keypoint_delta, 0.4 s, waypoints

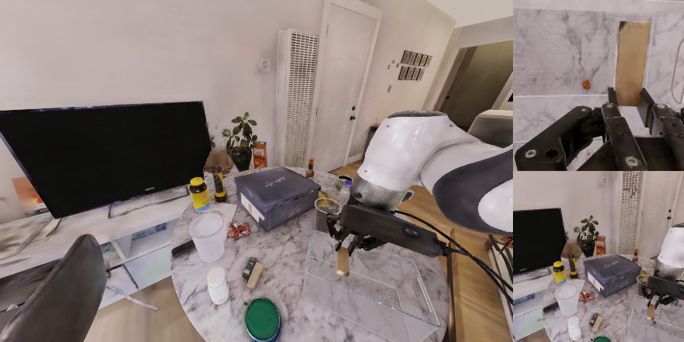R 222 381 291, -12 99 3, -90 -12 41, 25. Camera 527, -1 44 90, 100 3 0

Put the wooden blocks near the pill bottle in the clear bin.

R499601501476497519521502499
